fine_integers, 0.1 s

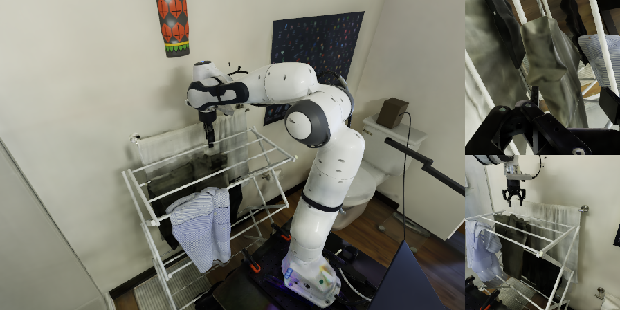R 540 -23 356, -2 -1 -100, -85 52 1, 64. Camera -177 556 964, 56 -57 -60, -71 -70 0
53956,-2329,35636,15233,-27285,-21,6402

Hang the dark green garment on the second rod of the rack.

56171,1139,34839,16952,-26451,-4,6394
